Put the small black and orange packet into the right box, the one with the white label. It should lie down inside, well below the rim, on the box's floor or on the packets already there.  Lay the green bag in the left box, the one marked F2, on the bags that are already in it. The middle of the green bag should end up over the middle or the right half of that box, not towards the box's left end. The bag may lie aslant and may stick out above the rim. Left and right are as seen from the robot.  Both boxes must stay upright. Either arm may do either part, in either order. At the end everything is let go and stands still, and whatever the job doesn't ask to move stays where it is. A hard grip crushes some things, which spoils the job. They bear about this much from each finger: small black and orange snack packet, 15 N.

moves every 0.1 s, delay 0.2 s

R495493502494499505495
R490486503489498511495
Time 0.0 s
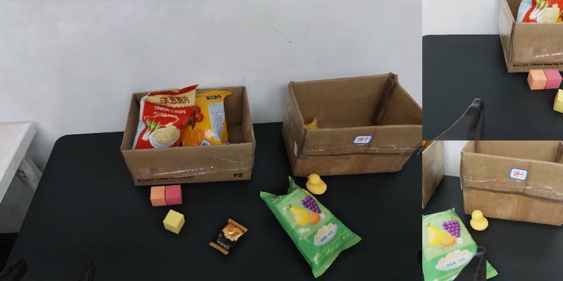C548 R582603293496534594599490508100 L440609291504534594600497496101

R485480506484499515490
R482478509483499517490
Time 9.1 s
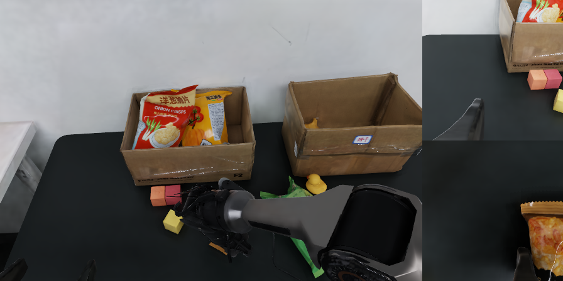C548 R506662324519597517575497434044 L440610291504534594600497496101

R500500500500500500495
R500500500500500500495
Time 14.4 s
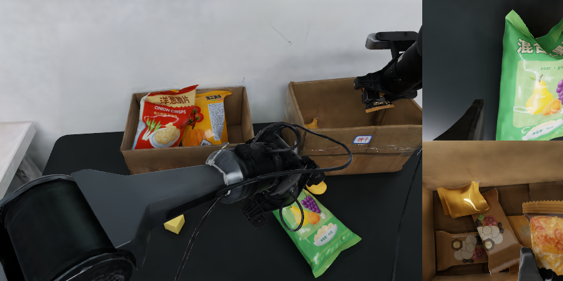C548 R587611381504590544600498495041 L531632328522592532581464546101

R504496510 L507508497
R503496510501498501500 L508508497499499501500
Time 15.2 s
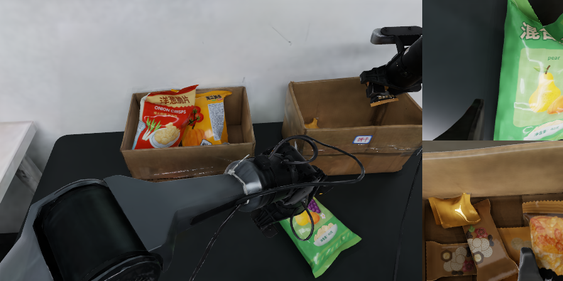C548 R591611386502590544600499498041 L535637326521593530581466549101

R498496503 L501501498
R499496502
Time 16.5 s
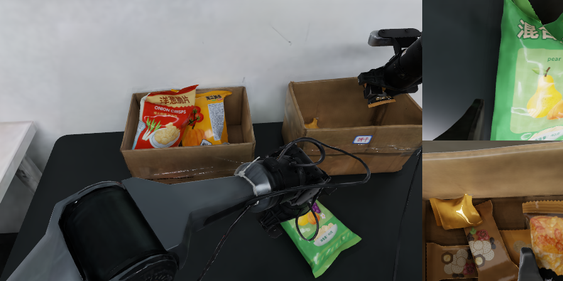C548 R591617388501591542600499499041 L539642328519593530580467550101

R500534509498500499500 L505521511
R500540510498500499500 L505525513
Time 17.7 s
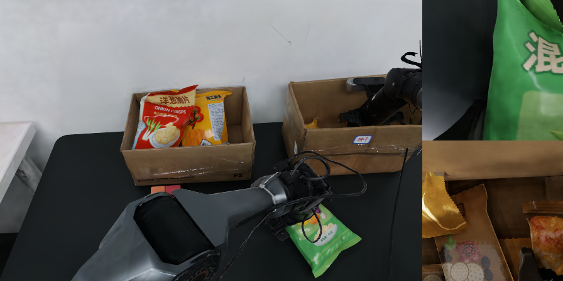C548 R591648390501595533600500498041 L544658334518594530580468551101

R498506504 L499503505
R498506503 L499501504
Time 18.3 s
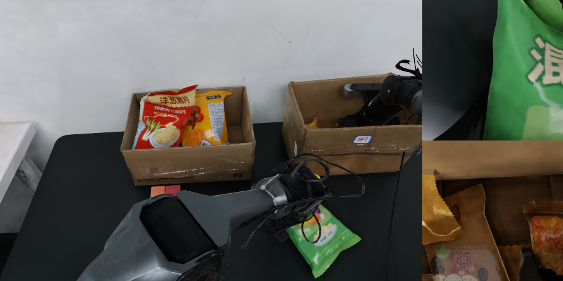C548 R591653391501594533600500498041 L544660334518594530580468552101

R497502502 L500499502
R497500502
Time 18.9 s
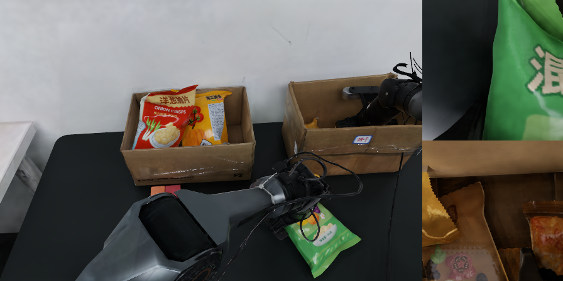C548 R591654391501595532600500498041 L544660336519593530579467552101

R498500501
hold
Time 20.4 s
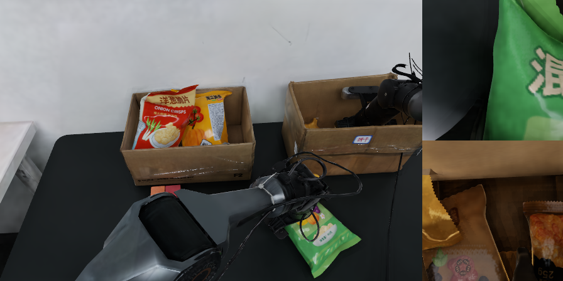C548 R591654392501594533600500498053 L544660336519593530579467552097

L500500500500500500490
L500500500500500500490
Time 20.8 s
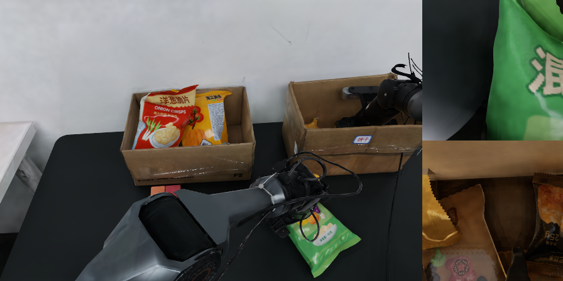C548 R591654392502594533600499498053 L544660336519593530579467552090

R500489500501499500500 L500487495501501501495
R500478499 L500474490503502503505
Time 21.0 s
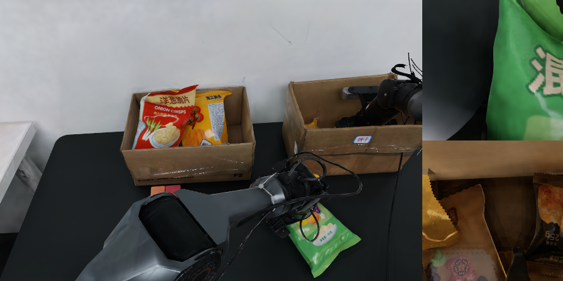C548 R591654392502594533600499498053 L544660336519593530579467552090

R500460498502500500500 L494456491507506506500
R500445497503500501500 L489442494510509509500
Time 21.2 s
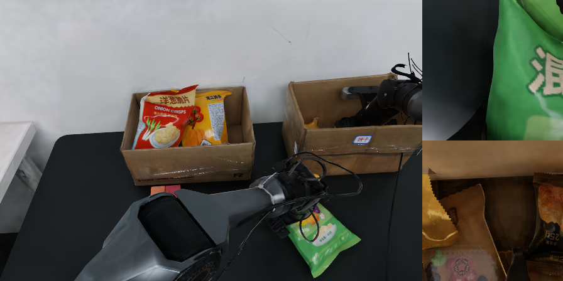C548 R591653392502594534600499498053 L543658335518593531580468550090

R500436490503500501500 L478439510513511512500
R500432483503500500500 L469442523514512514500
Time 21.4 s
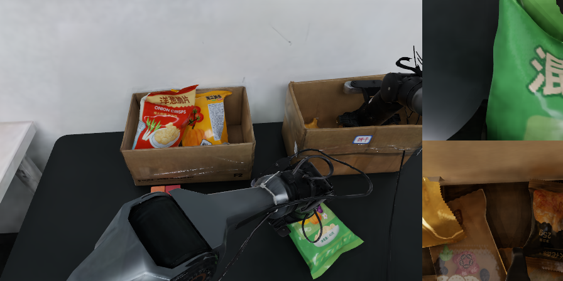C548 R591645392502593536600499498053 L542649333516592535584469545090

R500433477503500500500 L462446532514513515500
R501434474504500500500 L459449537514513515500
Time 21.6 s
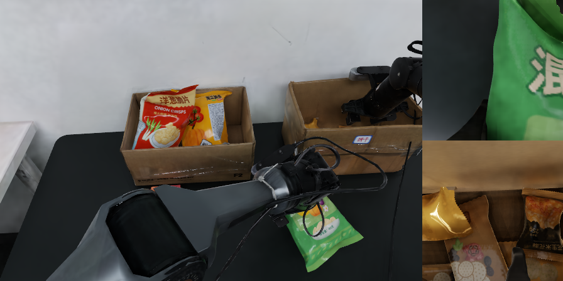C548 R591636391502593538600499498053 L540641335514591539587470538090

R501435473504500501500 L457449539514512515500
R501436472503500501500 L458448539514512515500
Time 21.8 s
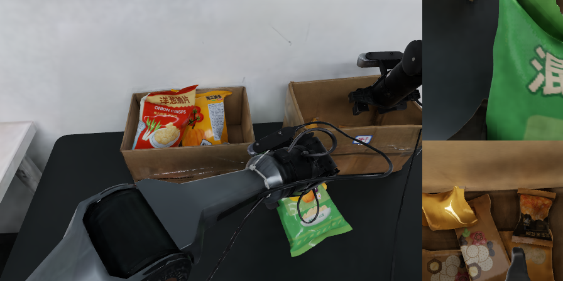C548 R591622387502591541600499499053 L533631341510588547593476527090

R500457480 L464454534512511513500
R501479487 L469460531510510511500
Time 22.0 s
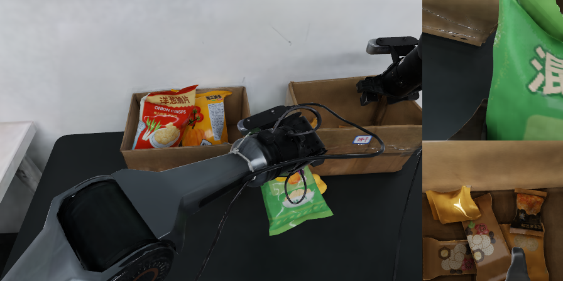C548 R590611384502590544600499499053 L526623348506585552597482518090

R502496493 L474463528510508509500
R502501495 L482472520507506506500
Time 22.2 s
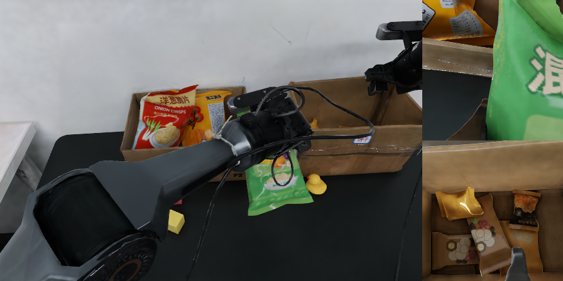C548 R590605382502589545600499499053 L521617353504582556599487511090

R502501496 L483476525507505506500
R502501496 L482477531507505506500
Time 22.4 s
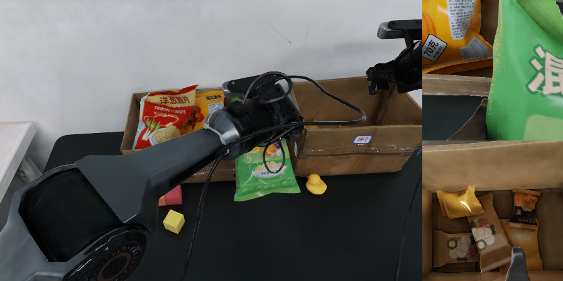C548 R590605381502589545600499499053 L518613357503580560599491506090

R502500497 L480477537507505506500
R502499498 L483485529505503505500
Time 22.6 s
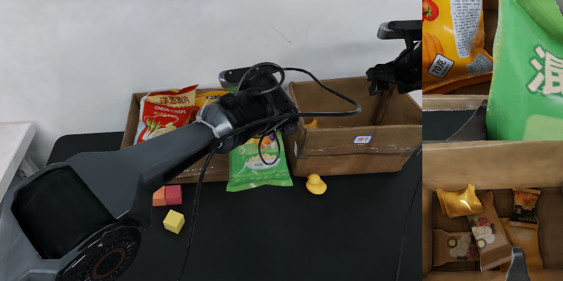C548 R590606381501590544600499499053 L517609361504578562600493502090

L483490530504503505500
L483492533504504505500
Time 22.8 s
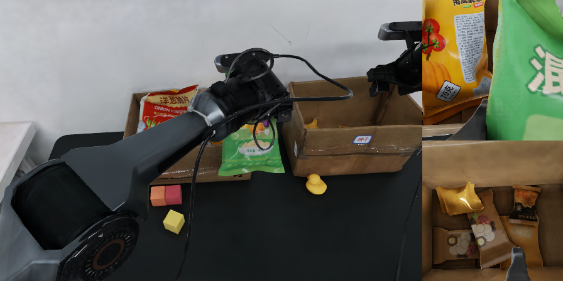C548 R591606380501590543600499498053 L513605367503576565600496499090

L484491536505505505500
L487493528504503504500
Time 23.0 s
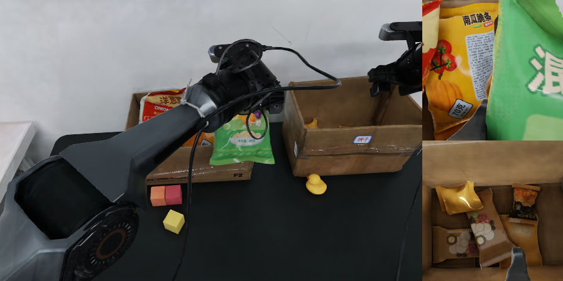C548 R591606380501590543600499498053 L511605370503575566600498498090

L489494525503502503500
L491494523503502502500
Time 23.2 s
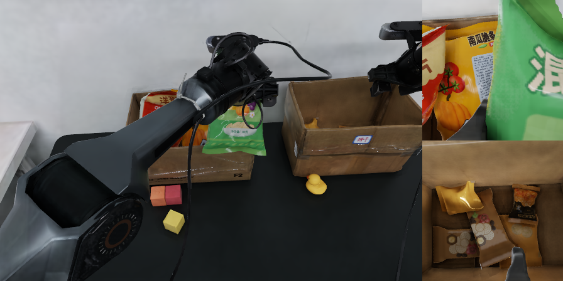C548 R591606380501590543600499499053 L508603376502573568600502494090

L493494520502502501500
L493495517502502501500
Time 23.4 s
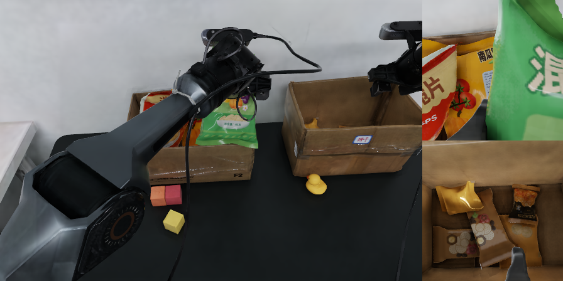C548 R591605380501590543600499499053 L506602381502571570600505493090

L493496514
L494497511501501500500
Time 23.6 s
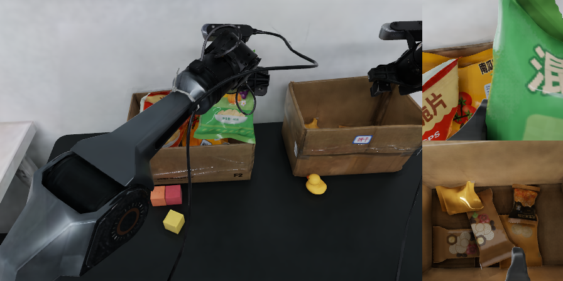C548 R591605380501590543600499499053 L506601384502570571599506491090

L496498510
L496498509500501500500
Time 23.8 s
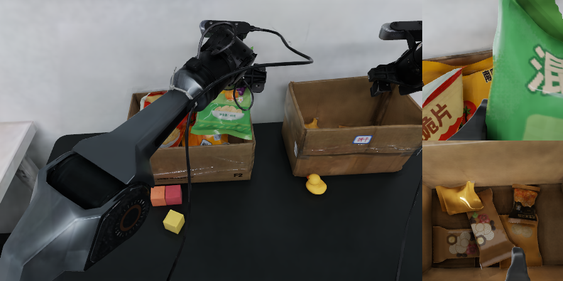C548 R591605380501590543600499499053 L504601386502570571599507490090

L497497509
L496497508501500500500
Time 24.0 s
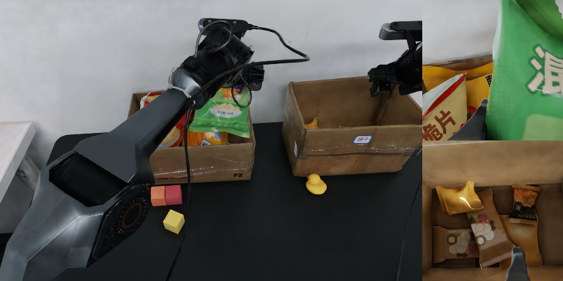C548 R591605380501590543600499499053 L504601387503570572599507489090

L497498506
L498498504
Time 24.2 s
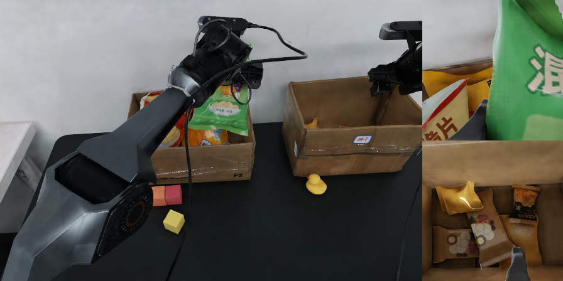C548 R591605380501590543600499499053 L504601388503570572599508489090

L499498503
L499498502
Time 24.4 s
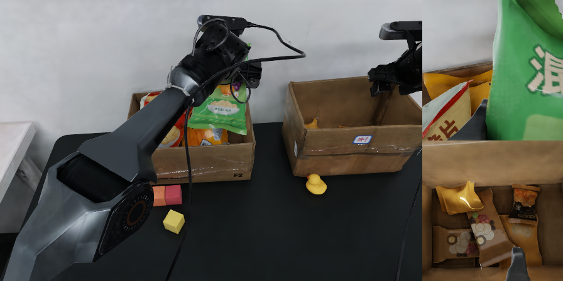C548 R591605380501590543600499499053 L503601389502569572599508488090

L499498502
L499498502
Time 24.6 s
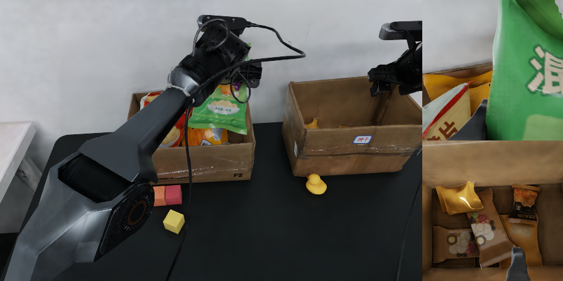C548 R591605380501590543600499499053 L503601389503569572599508488090

L499498501
hold
hold
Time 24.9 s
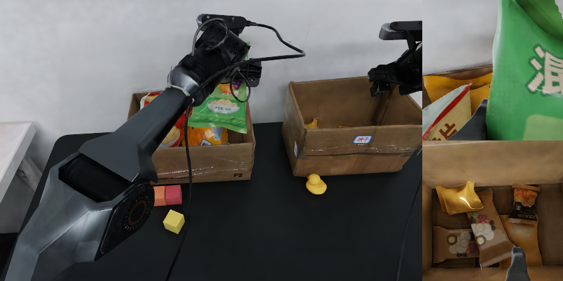C548 R591605380501590543600499499053 L503600390503569572599508489090

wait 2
L499514505498500500500
L497528510496500501500
L496535512495500501500
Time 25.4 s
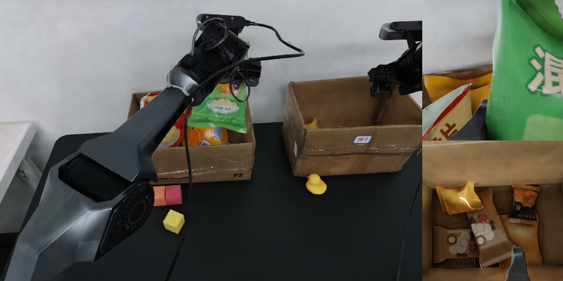C548 R591605380501590543600499499053 L503601390503569572599507489090

L497536508495500501500
L499530504496501501500
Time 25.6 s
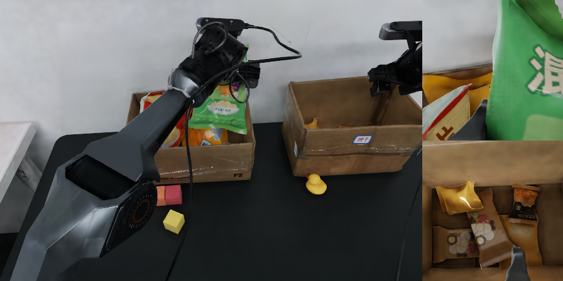C548 R591605380501590543600499499053 L502606392502571570599507489090

L501522502
L502518502
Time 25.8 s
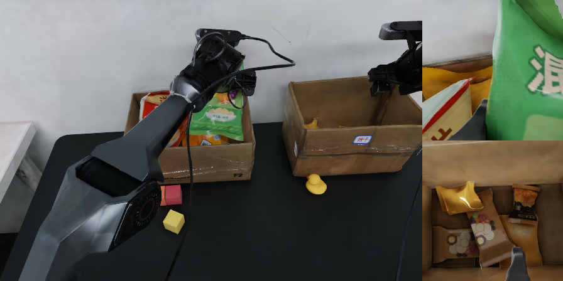C548 R591605380501590543600499499053 L501612393501574568599508490090

L503516502499501500500
L502513502
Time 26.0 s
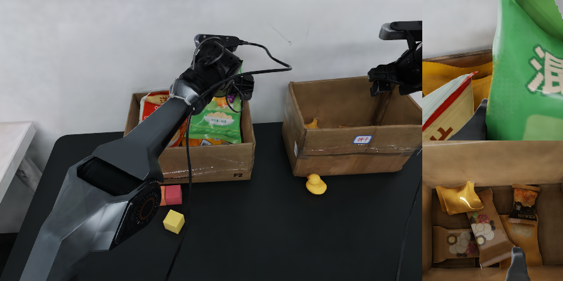C548 R591605380501590543600499499053 L501615393501574567599508489090

L501508502
L501507501
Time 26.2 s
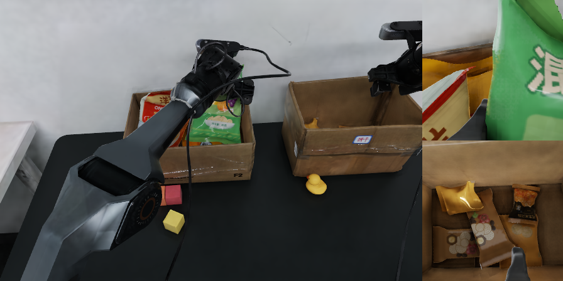C548 R591605380501590543600499499053 L501617393501575566599508489090

L502508501
L502510501500500500500
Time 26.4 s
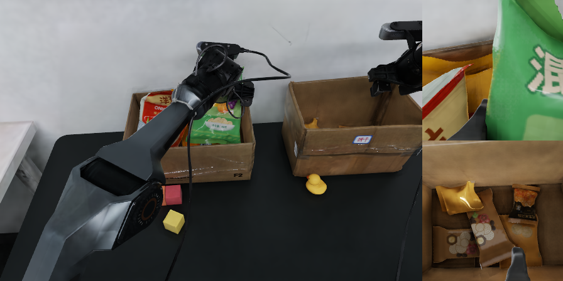C548 R591605380501590543600499499053 L501619393501575566599509488090

L501508502
L501506502
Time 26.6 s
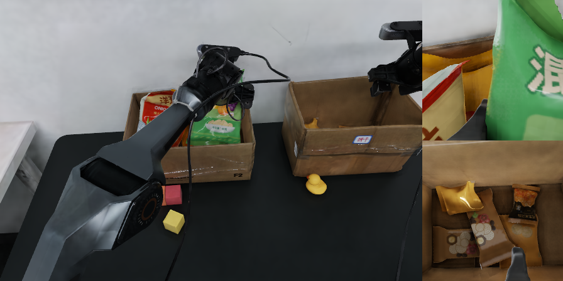C548 R591605380501590543600499499053 L501620393501575566599508488090

L501503502
L501501502
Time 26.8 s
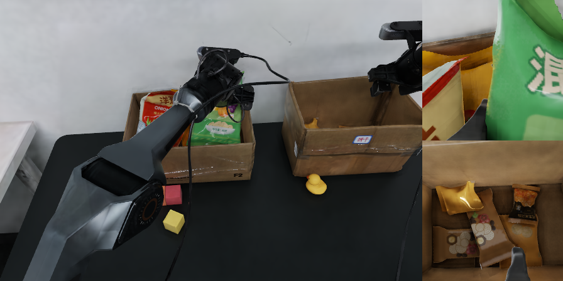C548 R591605380501590543600499499053 L501621393501576565599508488090

L501501501
L501502501
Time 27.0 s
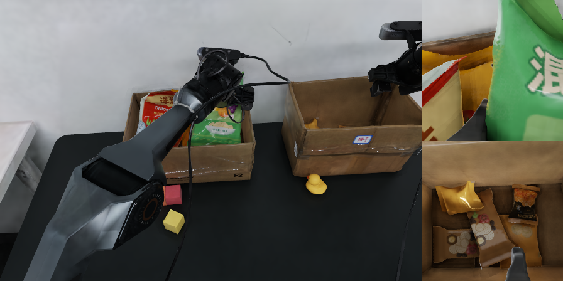C548 R591605380501590543600499499053 L501622393501576565599508489090

L500501501
hold
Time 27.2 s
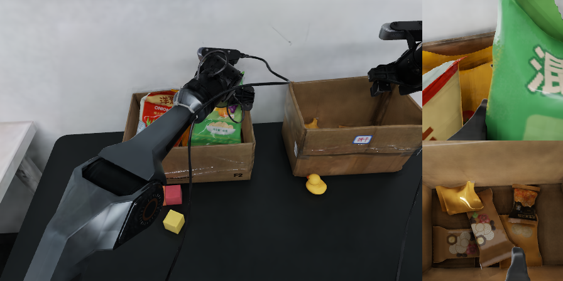C548 R591605380501590543600499499053 L501622393501576566599508489090

L500499501500500500514
L500499501500500500510
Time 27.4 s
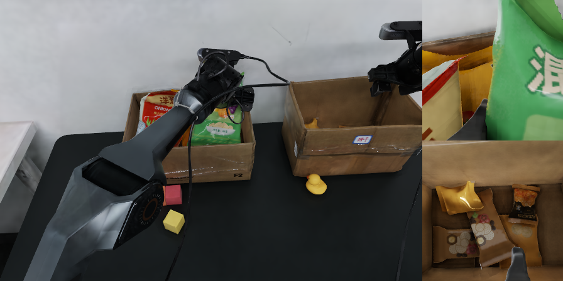C548 R591605380501590543600499499053 L501622393501575566599508489090

L500499500500500500507
hold
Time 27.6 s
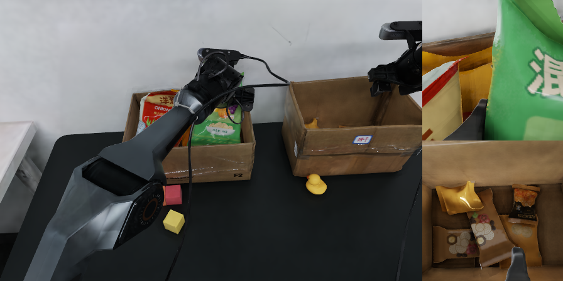C548 R591605380501590543600499499053 L501622393501575566599508489099

hold
hold
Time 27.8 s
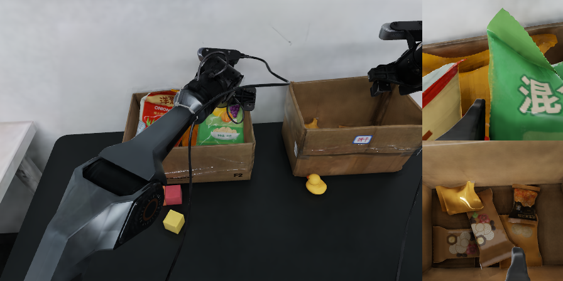C548 R591605380501590543600499499053 L501622393501575566599508489099

L499492492
L498484485
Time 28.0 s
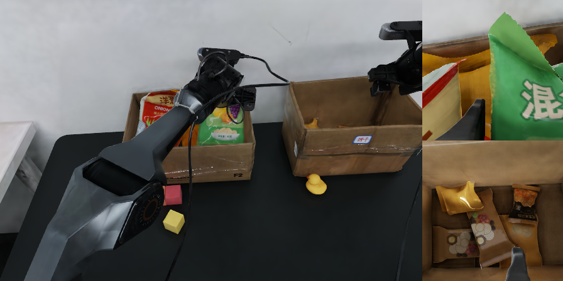C548 R591605380501590543600499499053 L501622393501575566599508489099

L498471474
L499460468
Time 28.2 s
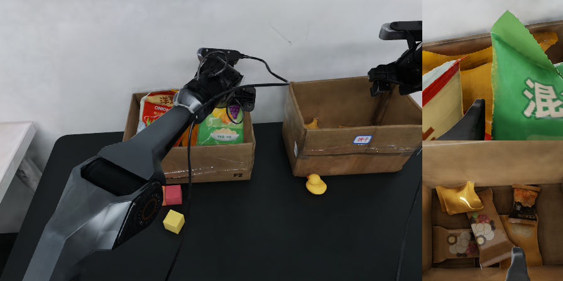C548 R591605380501590543600499499053 L501621392501576566599508489099

L502453461
L504451457
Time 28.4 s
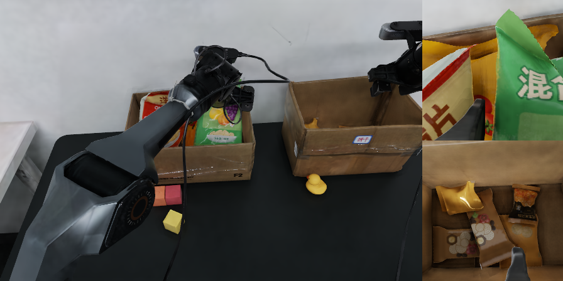C548 R591605380501590543600499499053 L499615386500576565599509489099

L504452454
L502455452
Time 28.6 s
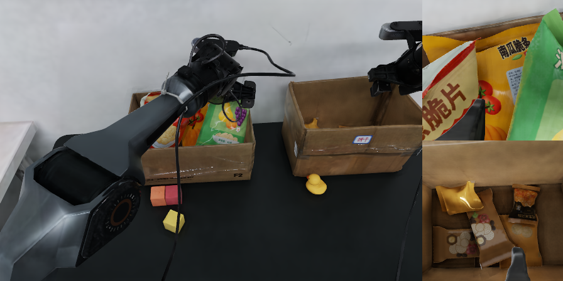C548 R591605380501590543600499499053 L500607380501575566599508489099

L501471467
L500487482
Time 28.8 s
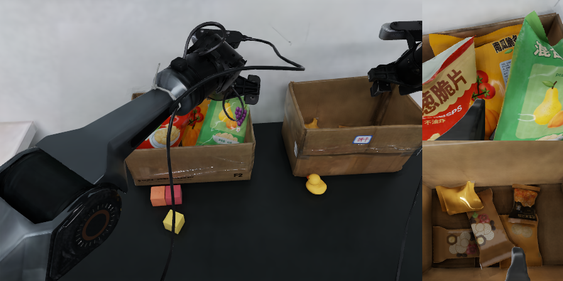C548 R591605380501590543600499499053 L501598373502574567599508488099

L499499493
L499504496
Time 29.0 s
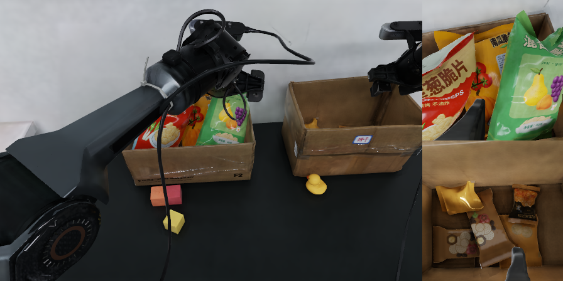C548 R591605380501590543600499499053 L501594370502574567599507488099

L499503497
L499502497
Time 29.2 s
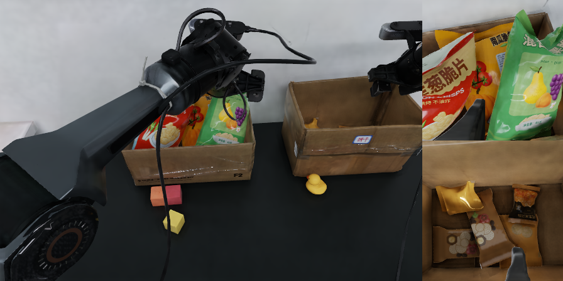C548 R591605380501590543600499499053 L501594369502574567599508488099

L500501497
L500500498
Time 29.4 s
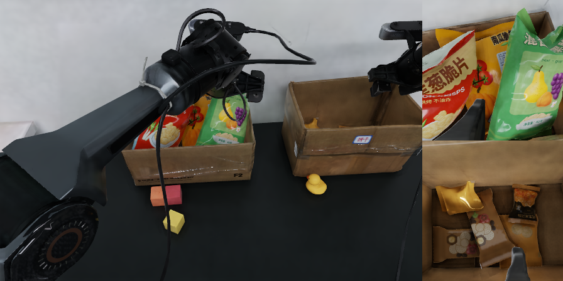C548 R591605380501590543600499499053 L501595369501575567599508489099

hold
hold
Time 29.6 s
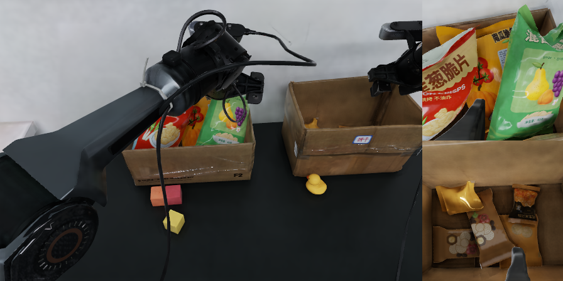C548 R591605380501590543600499499053 L501595369501575566599508489099

hold
hold
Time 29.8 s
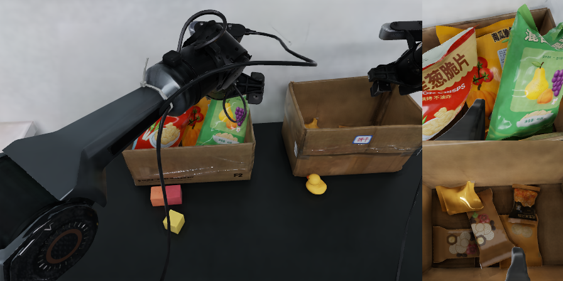C548 R591605380501590543600499499053 L501595369501575566599508489099

hold
hold
